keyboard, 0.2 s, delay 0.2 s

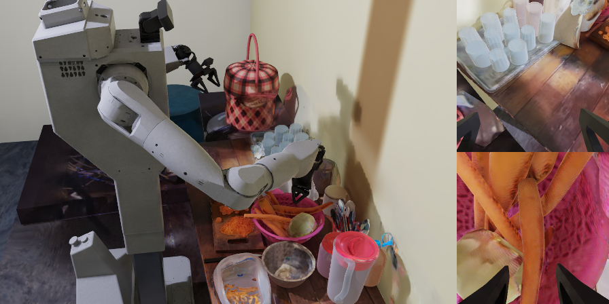R 254 1188 1430, -24 97 -6, 18 11 98, 43. L -75 1030 2030, 65 58 -50, -60 -1 -80, 89. Camera 1316, 0 56 83, 100 0 0

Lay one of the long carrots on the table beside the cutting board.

R> a2 f14 s1 q1 x1
